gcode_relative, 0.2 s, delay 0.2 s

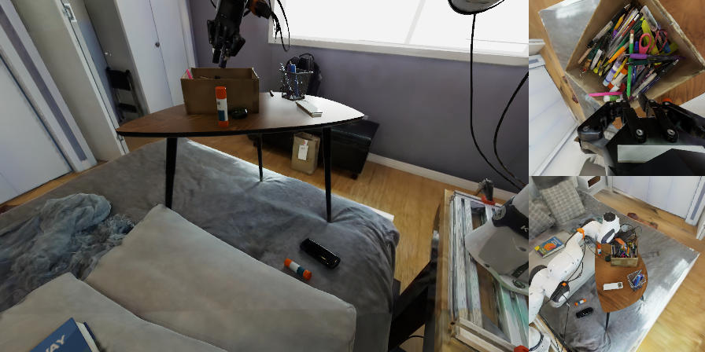R 823 53 149, 31 12 -94, -95 7 -30, 23. Camera 292 564 241, 46 -67 -58, -81 -58 3

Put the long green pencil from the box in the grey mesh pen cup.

G91 G1 X-1.0 Y-0.9 Z-0.1 A-0.1 B0.4 C-0.2 S23.0
